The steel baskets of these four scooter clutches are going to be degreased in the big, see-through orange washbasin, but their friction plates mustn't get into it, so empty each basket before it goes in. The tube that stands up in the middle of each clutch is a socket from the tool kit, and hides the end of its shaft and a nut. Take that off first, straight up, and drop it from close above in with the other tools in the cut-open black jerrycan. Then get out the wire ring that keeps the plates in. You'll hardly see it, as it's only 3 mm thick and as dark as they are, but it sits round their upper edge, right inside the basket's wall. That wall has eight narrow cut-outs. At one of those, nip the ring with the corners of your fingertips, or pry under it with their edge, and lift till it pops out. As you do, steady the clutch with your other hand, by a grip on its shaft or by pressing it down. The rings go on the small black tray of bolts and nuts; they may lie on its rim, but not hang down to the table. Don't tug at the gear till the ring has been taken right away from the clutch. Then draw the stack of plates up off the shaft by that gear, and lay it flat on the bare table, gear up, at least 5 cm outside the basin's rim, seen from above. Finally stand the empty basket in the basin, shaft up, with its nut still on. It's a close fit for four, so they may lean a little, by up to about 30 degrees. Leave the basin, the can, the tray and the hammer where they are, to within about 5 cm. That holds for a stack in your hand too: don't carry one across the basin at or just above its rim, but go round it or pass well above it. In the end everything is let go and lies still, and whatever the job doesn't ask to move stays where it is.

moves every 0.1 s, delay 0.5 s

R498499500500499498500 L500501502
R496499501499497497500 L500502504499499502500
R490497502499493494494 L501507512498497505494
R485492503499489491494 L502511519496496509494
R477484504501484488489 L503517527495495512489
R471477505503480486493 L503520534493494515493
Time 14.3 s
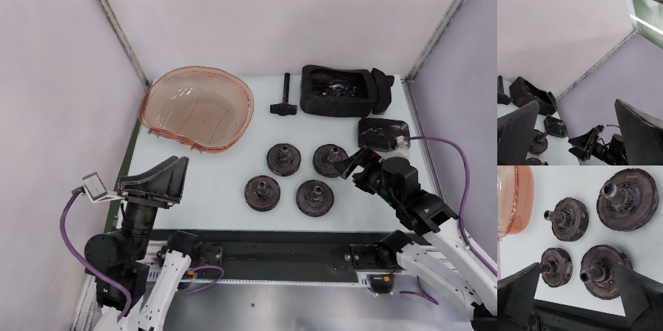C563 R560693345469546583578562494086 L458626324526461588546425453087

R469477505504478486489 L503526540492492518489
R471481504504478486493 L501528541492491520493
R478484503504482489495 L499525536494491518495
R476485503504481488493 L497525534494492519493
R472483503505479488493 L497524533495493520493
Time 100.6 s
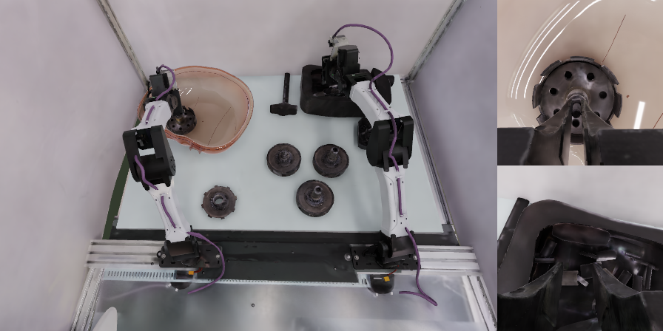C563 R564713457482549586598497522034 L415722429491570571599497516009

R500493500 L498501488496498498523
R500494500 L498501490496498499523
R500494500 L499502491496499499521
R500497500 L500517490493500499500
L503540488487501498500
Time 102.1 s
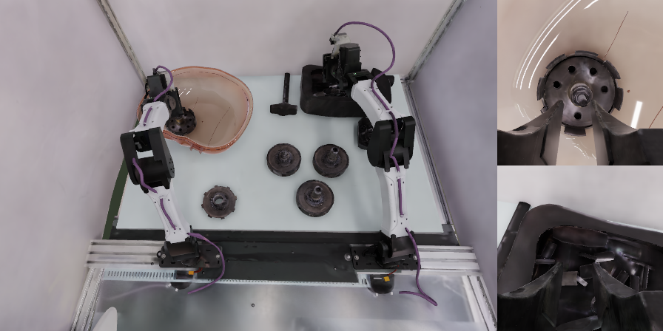C563 R564711457483548586598497521034 L414721426489571569598496519031

R500503500 L502479502
R500503500 L502479502
R500503500 L502481502
R500504500 L502483501
R500504500 L502485501
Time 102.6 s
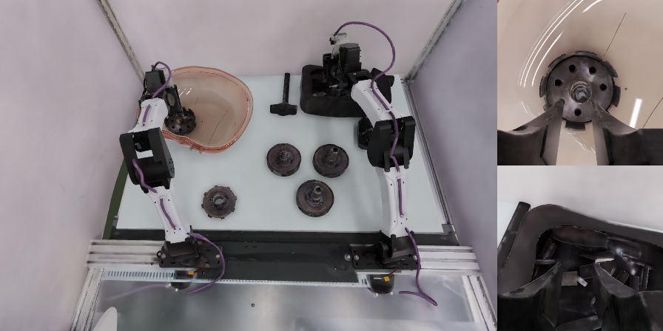C563 R564711457483548586598497521034 L414717426489572568598496519031

R500503500 L502486502503501501500
R500503500 L502485503503501501500
R500503500 L501485503503501501500
R500503500 L501485503503501501500
R500503500 L502487502503501501500
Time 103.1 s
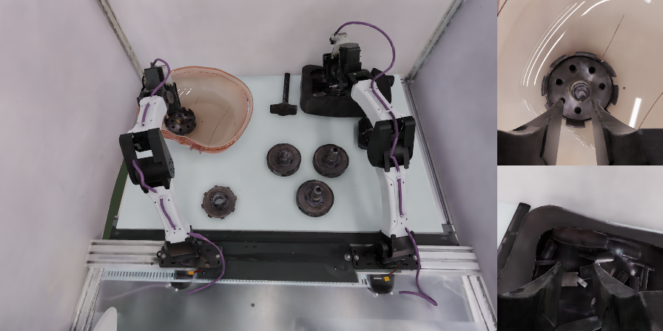C563 R564711458483547586598497521034 L414715426489573568598496519031

R500503500 L502491500
R500503500 L501492500
R500503500 L500494500
R500503500 L500497500
R499503500
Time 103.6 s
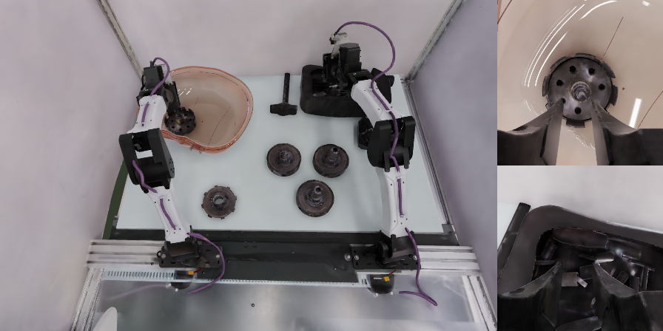C563 R564711458483547586598497521034 L414714426489572568598496519031

R499503500
R500503500
R500503500
R500503500
R500503500
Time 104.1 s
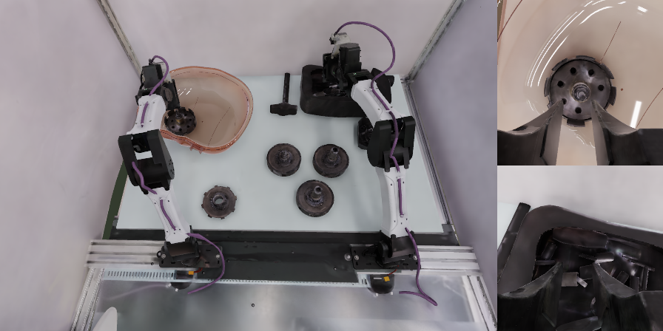C563 R564711458483547586598497521034 L414711427489571570598496519031

R499498499 L501496500
R499492498 L501491499
R496484492499499500500 L503477499
R494474487500498500500 L504462498
R490470478500496499500 L511455496502503499500
R485464468500494500500 L518457491502506498500
R480465459501491500500 L529474483501511497500
R476469455502488500500 L537487480501515496500
R475478454502487499500 L544500479502519495500
R475484457503486499500 L548511479502522495500
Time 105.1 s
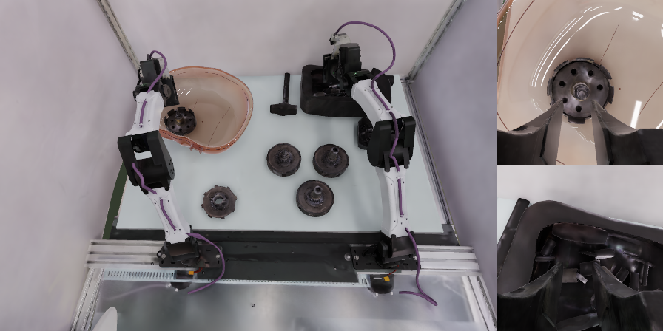C563 R565711456483550585598498521034 L414705427489570571598497519031

R475487458503486500500 L549514483505523494500
R475487458503486500500 L548511487507523494500
R475485458504486500500 L549508488508523494500
R475483458504486501500 L549503489510524494500
R474484457504485501500 L550503488510524494500
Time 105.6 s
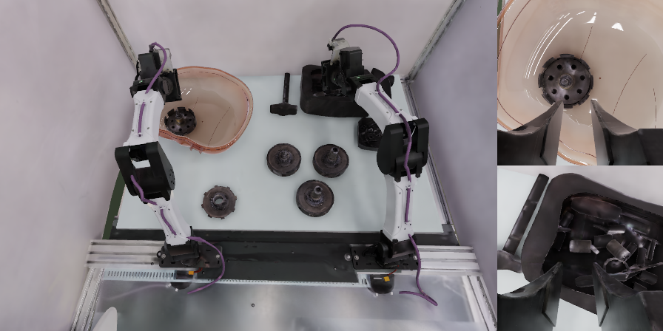C563 R560706441477554581596498529034 L424693421499567574600494506031

R475486457504485501500 L550504487510524494500
R475489456503485500500 L550505486509524494500
R475491456502486500500 L550506486509524493500
R475491456502486500500 L550506485508525493505
R476493455502486501500 L550506484508525493505
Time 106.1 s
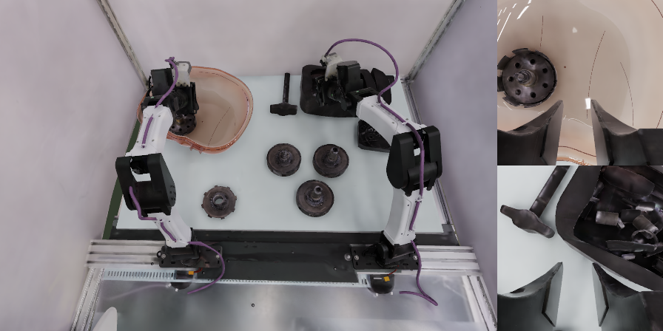C563 R554708424467557575591498542034 L441697414522563575597489481031

R478494454501486501500 L550506482508525494500
R478495454501486501500 L550507481508524494500
R477497456501486500500 L550506480508524493500
R477500456501486500500 L549506480508524493500
R477508466500488500500 L549506479508524493500
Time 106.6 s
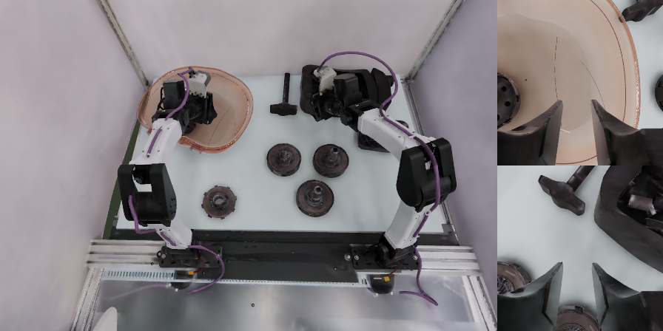C563 R546707407456558569584498555034 L459699408545554571588486455033

R478514474500490500500 L549507478508525493500
R480518489501493501500 L549507477508525493500
R482521497501495501500 L548506477507525493500
R485519502501496501500 L547508477507524493500
R488520502 L547511476506524494500
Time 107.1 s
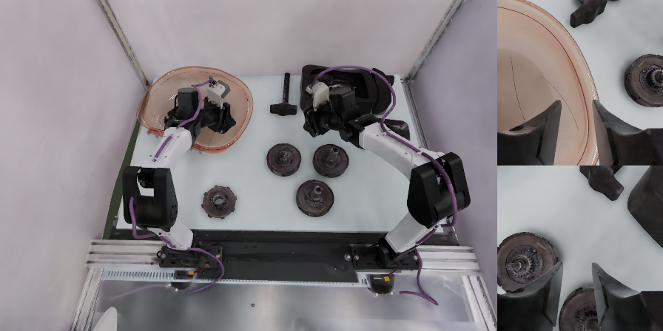C563 R540707392448559561575498566034 L477700402565546561572486432035

R492516499 L547516476505524494500
R494510497 L546520476503524495500
R495508496 L544526478502522496500
R496509495 L542530478501519496500
R496510495 L529527484500514497500
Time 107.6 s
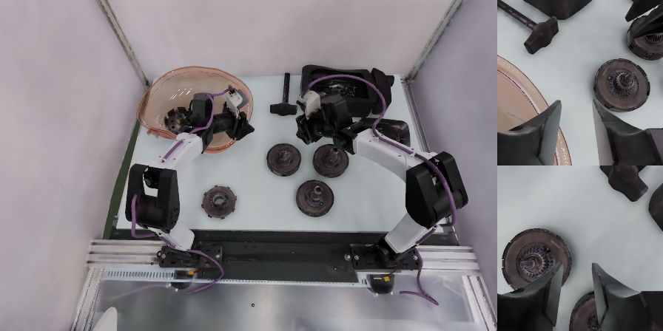C563 R534712389444559558571498570034 L496699395582535545551491414035

R496510494 L525529487498510498500
R497509495 L522528490498506499500
R497506496 L522530491497505499500
R498503499 L517530491496504500500
R499500500 L514530494495502500500
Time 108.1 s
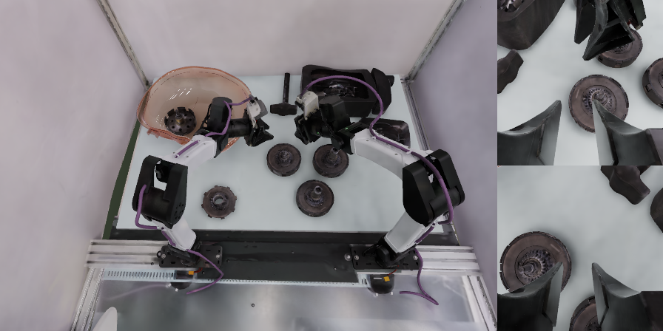C563 R533712390444558559571498570034 L513701388592528527529497404035

L509529496494500501500
L508529497494499501500
L507530497493499501500
L508530496493499501500
L506528496493499501500
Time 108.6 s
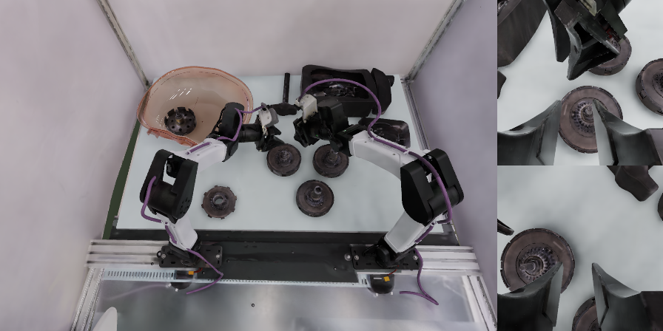C563 R532715388443559557570499571034 L522704384595525519520500402035

L505528496493499502500
L505528496493499502500
L505527496493499502500
L503527496493499502500
L501525496493499502500
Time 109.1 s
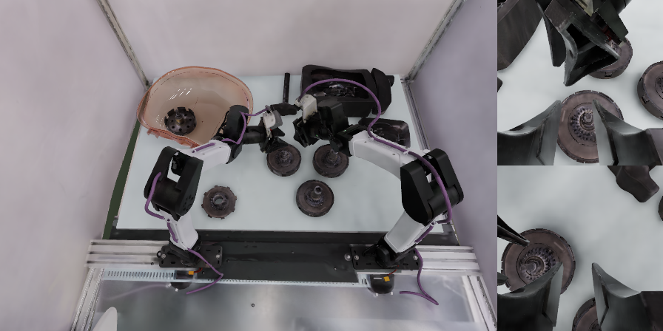C563 R532715388442559557570499572034 L525706385595525520520501402035

L500523496493499501500
L499524496493500501500
L499524496493500502500
L499522496493500502500
L500513496496500501500
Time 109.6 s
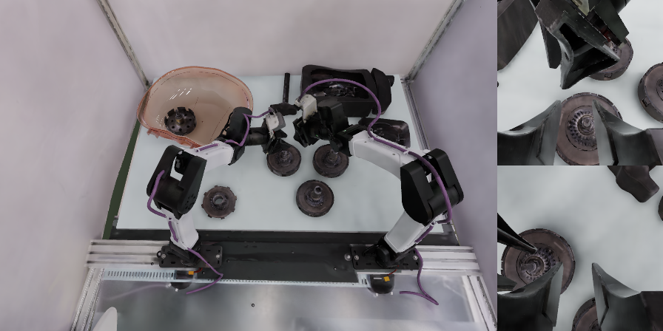C563 R532715388442559557570499572034 L527708384595525520520501402035

L500504497
hold
L501498500
L501498501
L501498500
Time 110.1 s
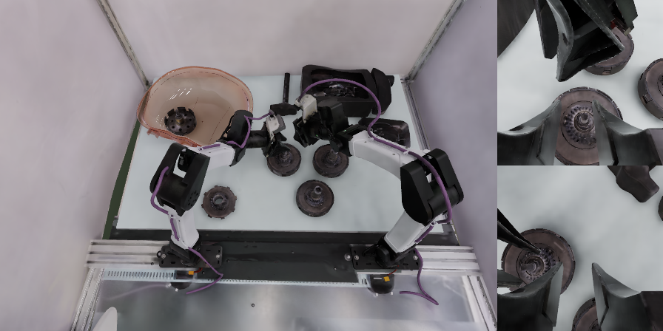C563 R532715388442559557570499572034 L527713384594527519521496402035

L501498500
hold
hold
hold
hold
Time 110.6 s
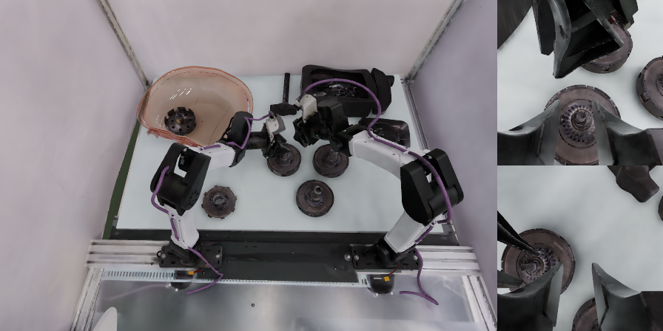C563 R532715388442559557570499572034 L527714383594527519521495402035

hold
R500505499 L500503500
R499509499 L500507500
R497519498500500500486 L500514499
R495525499501500500486 L500522498
R494520500502500501490 L500521497
R493517502 L500517497
R492511504504500502500 L501511499
R492510505504500502500 L500509499
R493509504503500502500 L500510499
R494508503 L499510498
R495506503503500501500 L499508499
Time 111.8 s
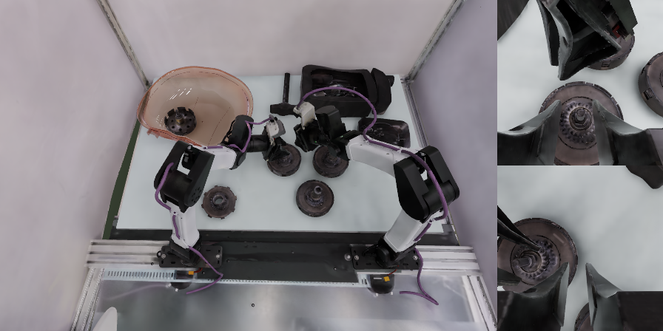C563 R533723386443561555569500572020 L527719383594527519521495402035

R495505503503500501500 L499507499
R495504502 L499507499498499501496
R496502502 L499508499498499501495
R496500502 L499508499
R497499502 L498507499
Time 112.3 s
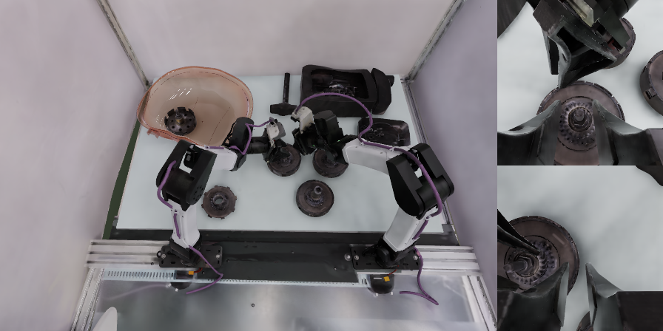C563 R532728386442560555569499573020 L527720383595526519520496402035

R497499502 L499504499
R497500502
R498500501
L500499501500500500495
L500499500500500500495
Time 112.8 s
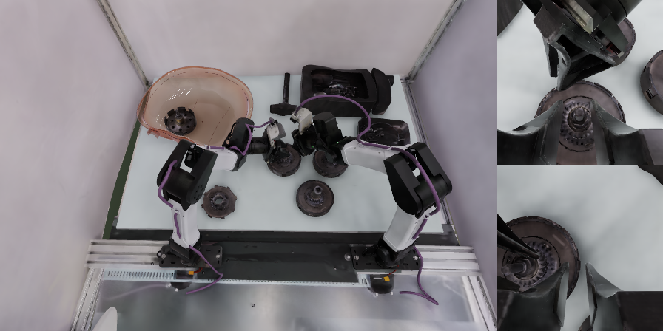C563 R531729386442560555568499573020 L527721382595527519521496402031

hold
hold
hold
hold
L500499500500500500473
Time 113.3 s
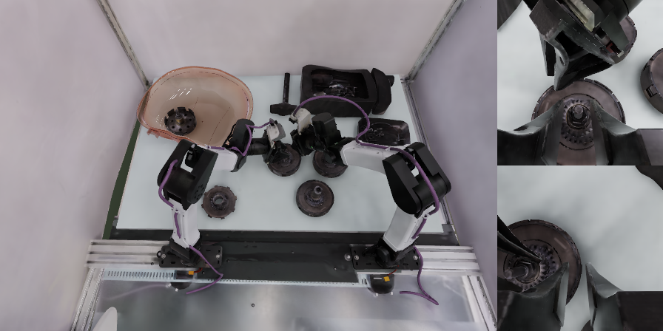C563 R530729387441559556568498573020 L527722382594527519521495402029

L500499500500500500473
L500499500500500500484
L499499502501500500492
L499499502501500500491
L499499502501500500491
hold
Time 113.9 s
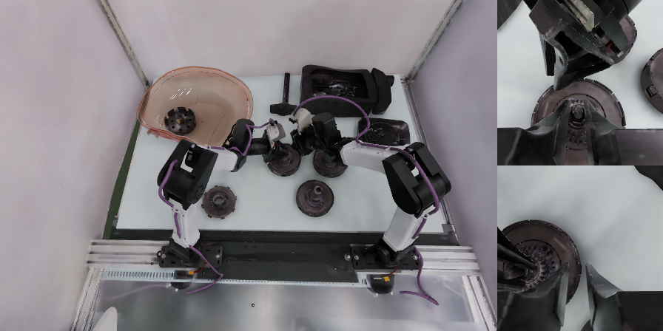C563 R530729387442558556568498573020 L527722382594527519521495402013

hold
L500500501
L500501500
L500504499
L499506499
L499507499
L498508499
L499508498
L499508498
L499508498
L499508498
L499508498
L500508498
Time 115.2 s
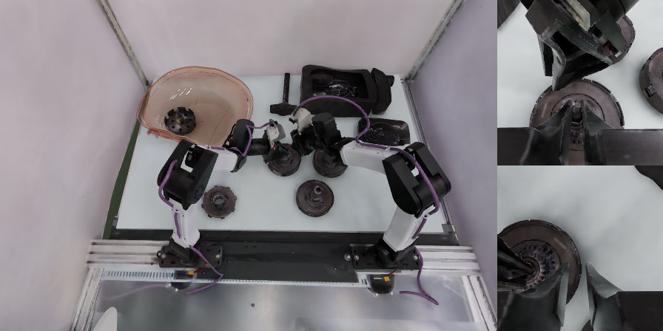C563 R530729387442558556568498573020 L527722382595527519521495402009

L500508498
L500508498
L499508498
L498508499
L498508499
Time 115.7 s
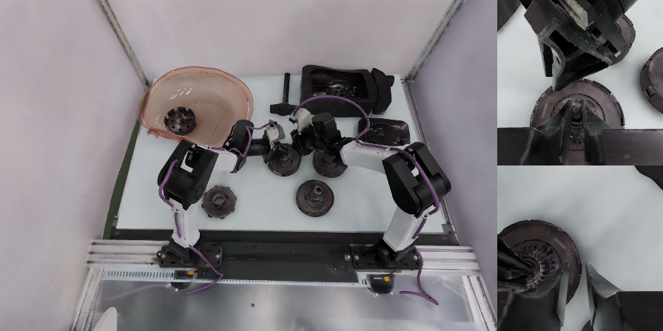C563 R530729387442558556568498573020 L527722382595526519520496402009

L499508499
L499508498
R501502500 L499508499
R501504500 L499508499
R501507500 L499508499
R500508501 L499508499
R500508503 L498508499
R499506505 L498508499
R499507505 L499508499
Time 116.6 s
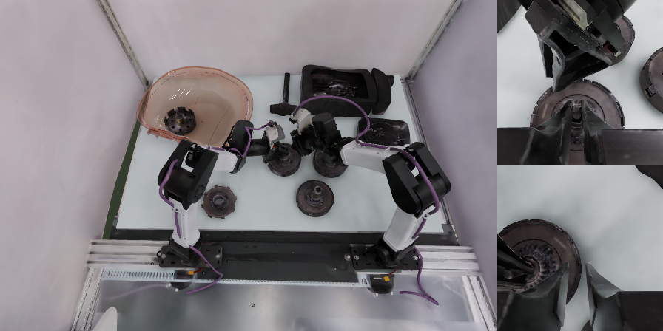C563 R530729386442559556568498573020 L527722382595525519520497402009

R499508505 L499508498
R499507504 L499508498
R499505505 L498508499
R499503505 L498508499
R499502505 L498508499
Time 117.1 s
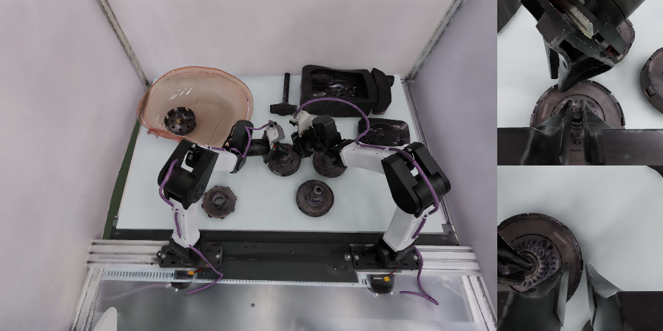C563 R531731386442560556568499573020 L527722382595525519520497402009

R499503505 L499508499
R499503505 L499508498
R500503504 L499508498
R500502503 L499508499
R501502501 L499508499
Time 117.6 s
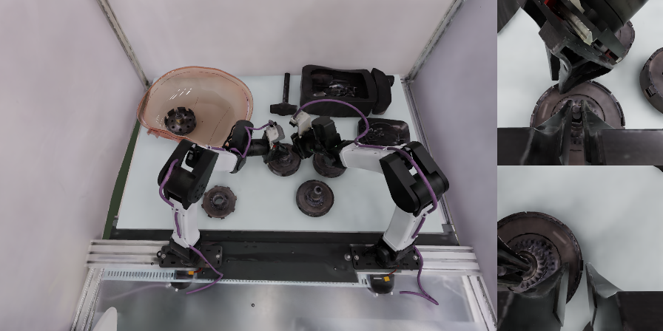C563 R531732385442560555568499573020 L527722382595525519520497402009

R501502500 L498508499
R501502499 L498508499
R501502499 L499508499
R501502499 L499508498
R501502499 L499508499
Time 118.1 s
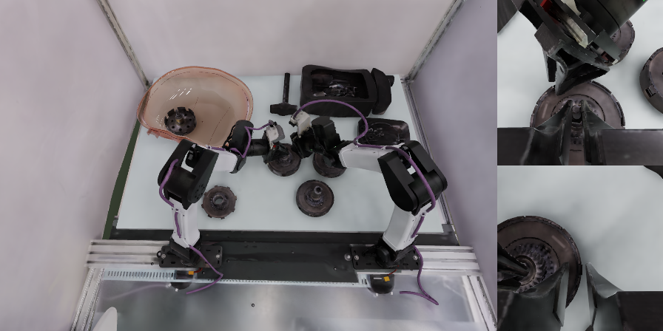C563 R530733387441558557568498573020 L527722382595525519520497402009

R501502499 L498508499
R501502499 L498508499
R501502499 L499508499
L499508499
R501503499 L499508499
R501505498 L499508499
R501505498 L499508499
R501504498 L499508499
R501505498 L498508499
R501504498 L498508499
R501504498499501500480 L498508499
R501504498499501500480 L499508499
R502504499499501499487 L499508499
R503502497 L499508499498499502492
R503502497 L499508499498499502492
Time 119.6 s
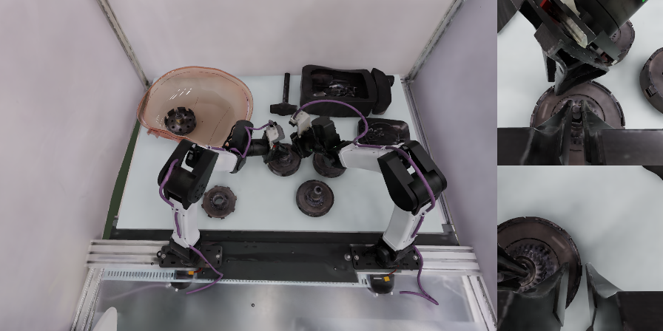C563 R530733387441558557568498573020 L527722382595525519520497402009

R503502497 L498508499
R502502496 L498508499498499502492
R502502496 L498507499
R502502496 L498507499
R503502497 L498507499
R503502497 L498507499
R502502497 L499507498
R502502496 L498507498
R502502496 L498507498
R503502497 L498507499
R502502497 L499507498
R502502497 L499507498
R502502497 L499507498
R503502497 L498507499
R501494498 L498507499
R500487500 L498507499
R500482501 L498507498
R499476503 L498507498498500502492
R497471505 L498507499497499502492
R495466506 L498507499497499502492
R493462508503499503497 L497507500497498502492
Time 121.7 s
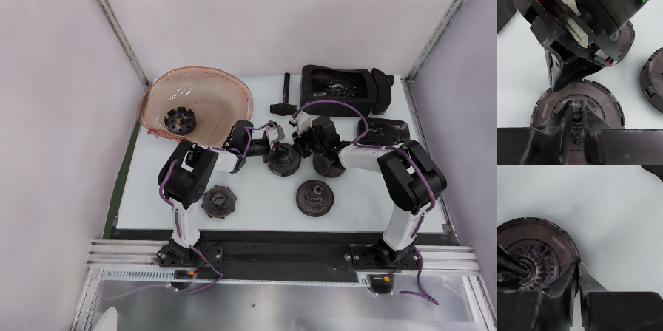C563 R530733387441557557568498573004 L527722382595525518520497402009

R492457510504499504497 L496507500497498502492
R491457512506499504497 L496507501497498502492
R491458513507499505497 L495507501497498502492
R490458513509499506497 L495507502497497502492
R490458514509499506497 L495507502497497502492
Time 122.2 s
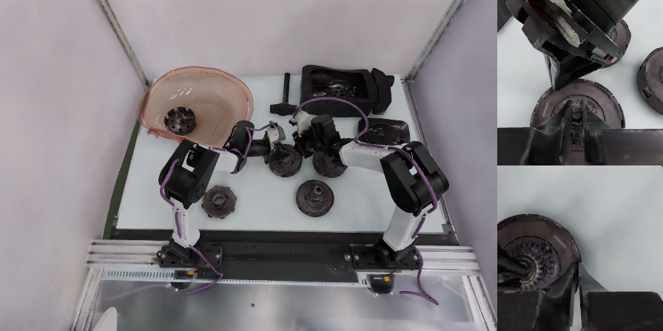C563 R531732385444563554569499572003 L528722381596524516518497402009

R489458514509499506497 L495507502497497502492
R490458514509499506497 L495507502497497502492
R490460514510499507497 L495506502498497502492
R490465514510499507497 L496506502498497502492
R489479514508499506497 L496505502498497502492
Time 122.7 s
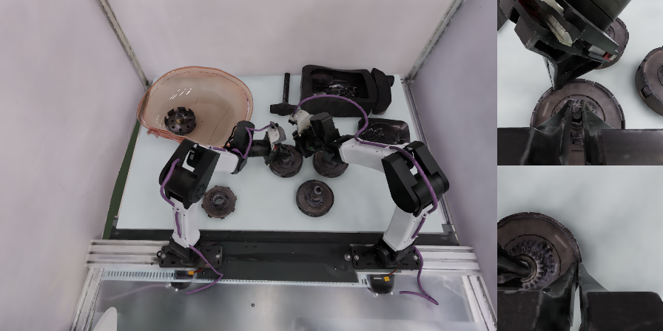C563 R532732385446566552569500572003 L529722380596524516517497401009

R492497510504499503497 L496505502498498502492
R495507506 L496505502498498502492
R495507506 L496505502498498502492
R496507504 L496505502498497502492
R498506502 L496505502498497502492
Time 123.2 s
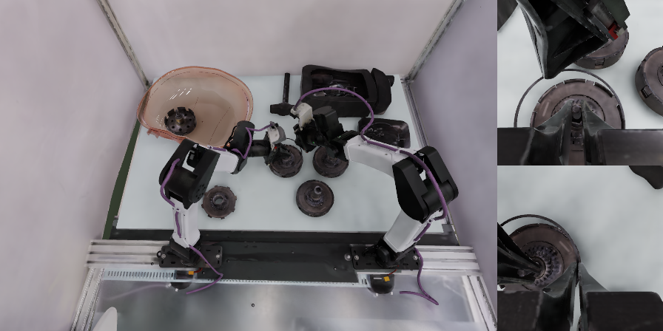C563 R531721386444561556569498572003 L529722380596524516517497401009

R500502501 L496505502498498502492
L496505502498498502492
L496505502498497502492
R501501499 L496505502498498502492
R501502499 L496505502498497502492
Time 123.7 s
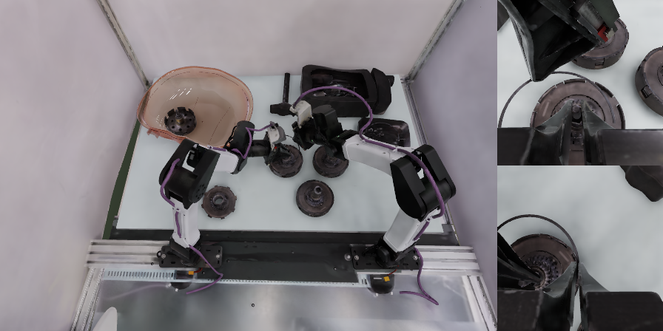C563 R529721388442559557569498573003 L529722380596524516517497401009

R501501499 L496505502498498502492
R500501498 L496505502498497502492
R500501499 L496505502498498502492
R501501499 L496505502498498502492
R501501499 L496505502498497502492
L500503501498497502528
L503501499498498502528
L503499499498498502525
L505498490496503501500
L504489487496504500500
L501480487496504500500
L496466486496503502500
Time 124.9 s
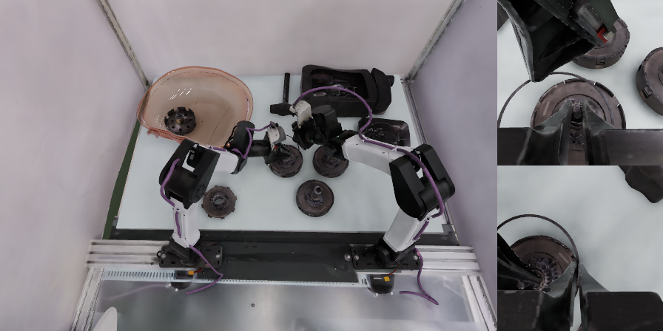C563 R529722388442558557569498573003 L528722382595525519520498402022

L491453485496503502500
L491447487499503501500
L491434491503502502500
L492423495507500503500
L498429497509502501500
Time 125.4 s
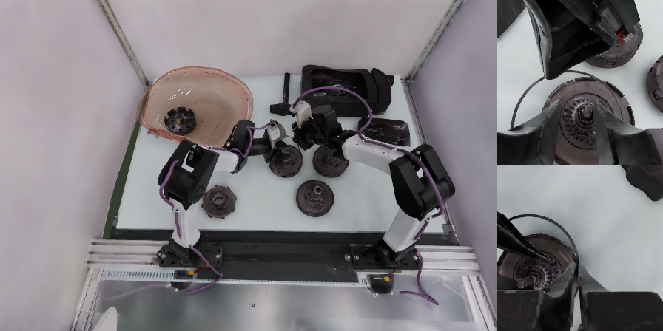C563 R529722388442559556569498573003 L527722383593528523525497403035

R501497500 L495429497509501502500
R502494499 L491434495506499504500
R504484496 L492438495506499504500
R505475493 L495436496508500501500
R508462491 L503444497509503497500
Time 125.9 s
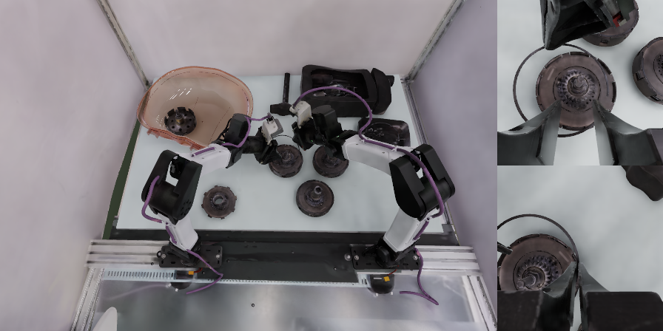C563 R529722388442559556569498573003 L518717379586545525533488407035

R511451490503501502497 L508453498509505494500
R519452492503503502497 L513456500510506491500
R527460494502506501497 L516455502512507489500
R537475497500509500497 L518452505514507488500
R543485499498511500497 L518451505514507488500
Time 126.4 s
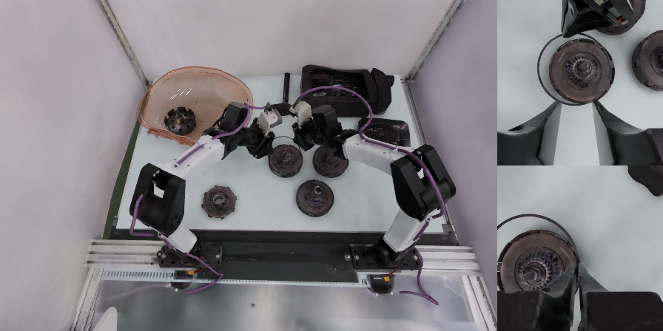C563 R530721387443561555569499573003 L510708378576558529542490410035

R547490502499513500497 L519455506512506490500
R549493502499514500497 L520464505509505492500
R549496500499514499497 L521484503503501499511
R549500498498514499497 L520504501496497505511
R550504497497514499497 L521517500491493511518
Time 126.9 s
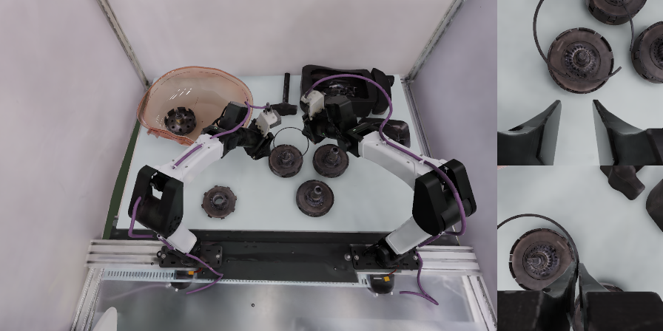C563 R537706386445558560573498569003 L509708377573562529544489411035

R550505497497514499497 L519527502486489515511
R550504497497514499497 L515534503484486518515
R549503497498514499497 L512536502483485519508
R549505497498514499497 L511535501483484519508
R548506497498514499497 L510535499483483520500
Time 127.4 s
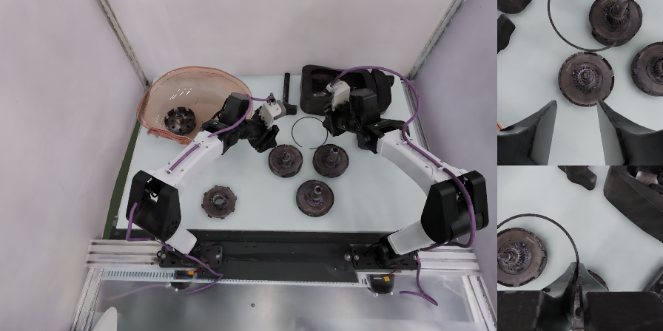C563 R554701390455556569583498555003 L513696379575557534543497410047

R548510497498514499497 L510535498483483520500
R547513497498514499497 L509535496483483520500
R547516497498514500497 L507534495483484520500
R547515499499514500497 L506534494484484519500
R547515501500514500497 L503529492486487516500
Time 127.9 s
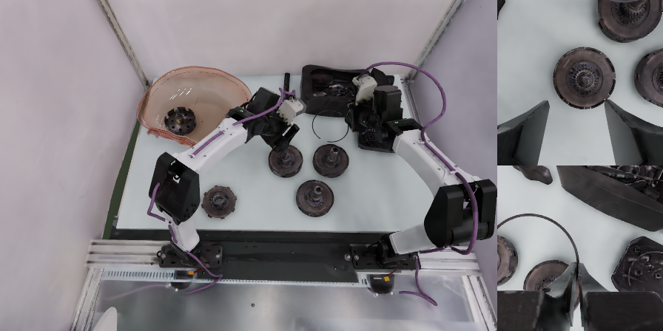C563 R572699393469557576592498539003 L520704382557575533555495417064

R546515503500513499497 L499526490488489513500
R546518504500513499497 L496520489491493510500
R546521504499513500497 L497515490494495506500
R546522504499514500497 L499512492496497504500
R546521504499514500497 L501512493496498503500
